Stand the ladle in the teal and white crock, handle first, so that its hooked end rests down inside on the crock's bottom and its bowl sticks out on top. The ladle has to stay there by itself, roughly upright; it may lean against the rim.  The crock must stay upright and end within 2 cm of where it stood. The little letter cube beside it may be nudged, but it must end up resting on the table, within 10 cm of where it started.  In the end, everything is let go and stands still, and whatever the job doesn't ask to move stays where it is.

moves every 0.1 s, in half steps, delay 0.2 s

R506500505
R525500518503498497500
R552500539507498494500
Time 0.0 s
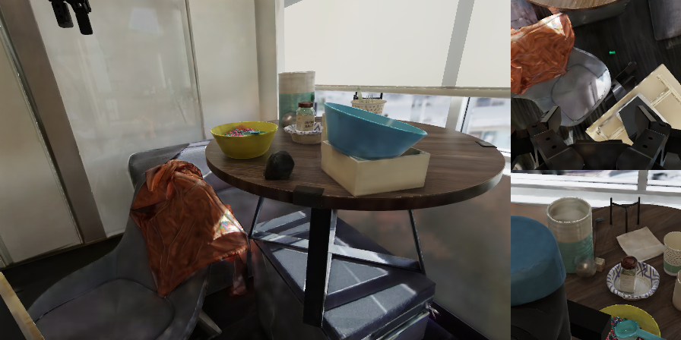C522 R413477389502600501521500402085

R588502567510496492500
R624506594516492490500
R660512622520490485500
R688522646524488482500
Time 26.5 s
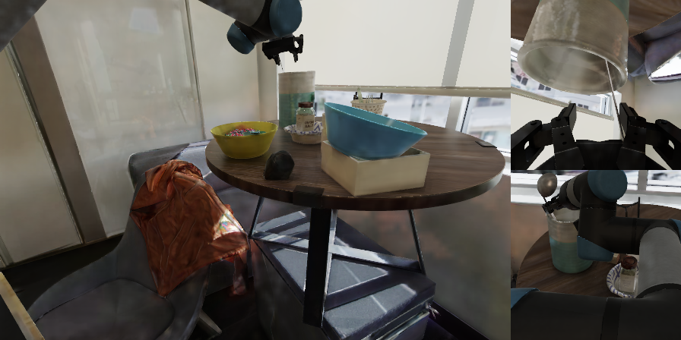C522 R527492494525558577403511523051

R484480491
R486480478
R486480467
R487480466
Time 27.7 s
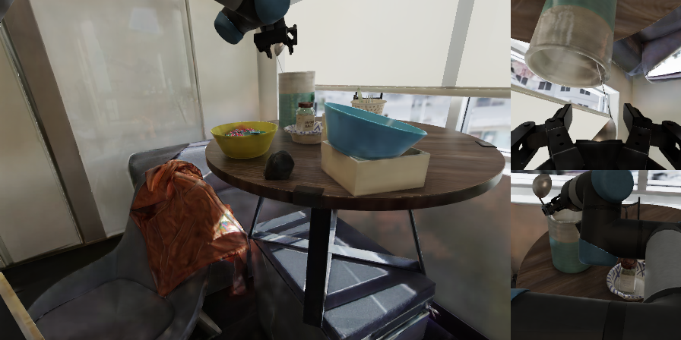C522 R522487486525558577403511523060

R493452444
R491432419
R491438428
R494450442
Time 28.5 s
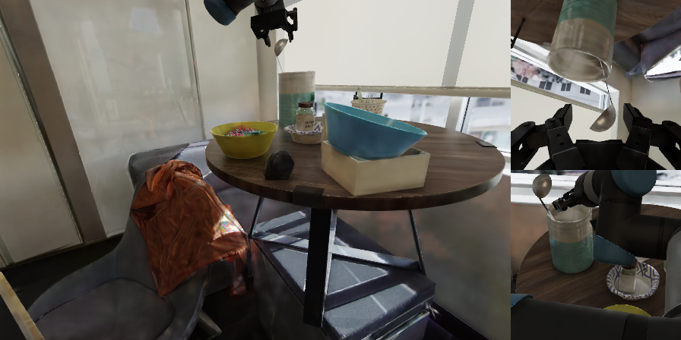C522 R520478474525558577403512523060

R500490496
R499494497
hold
hold
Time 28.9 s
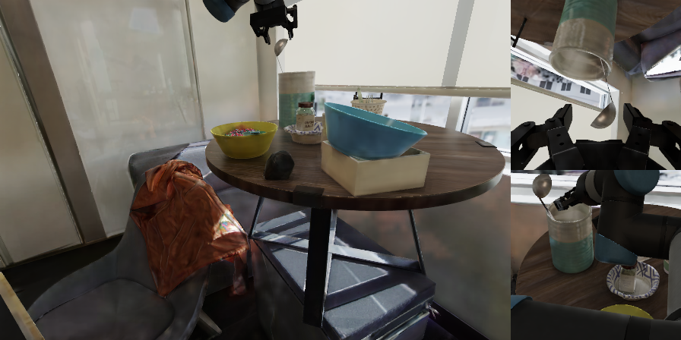C522 R520477473525558577403512523060

hold
hold
hold
hold
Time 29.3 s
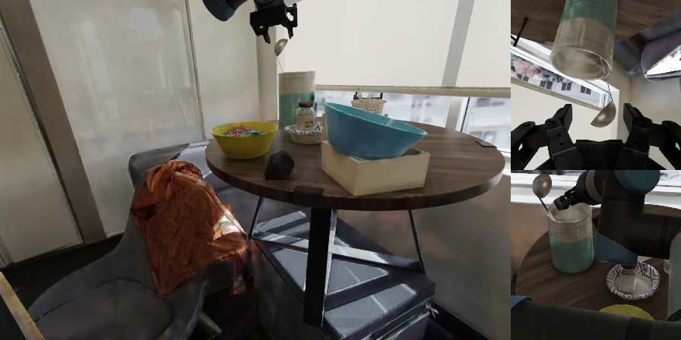C522 R520476473525558578403512523060

hold
hold
hold
hold
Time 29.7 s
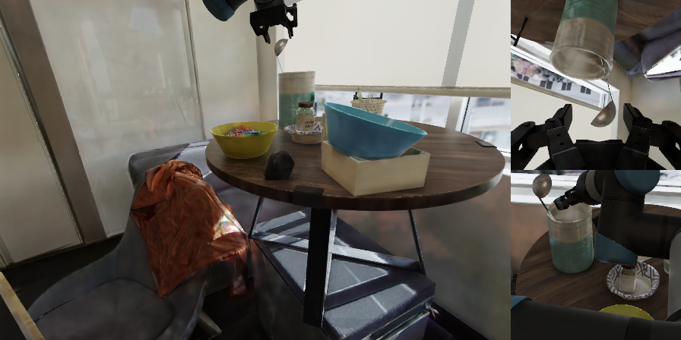C522 R520476473525558578403512523060

hold
hold
hold
hold
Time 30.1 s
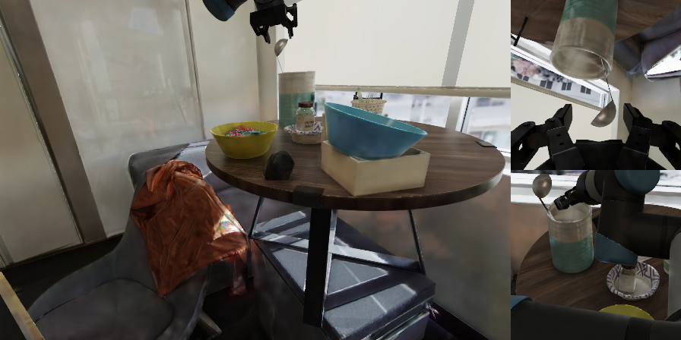C522 R520476473526558578403512523060

hold
hold
hold
hold
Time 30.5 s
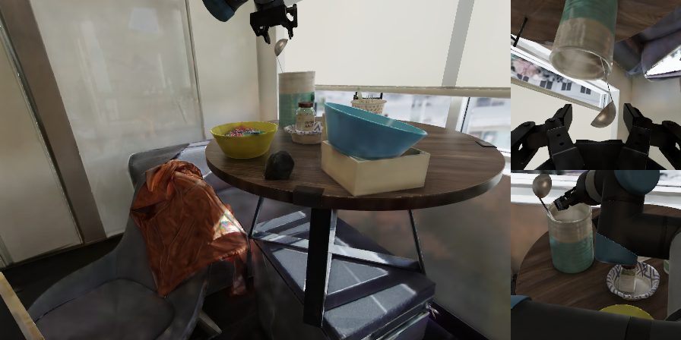C522 R520476473525558578403512523060

done
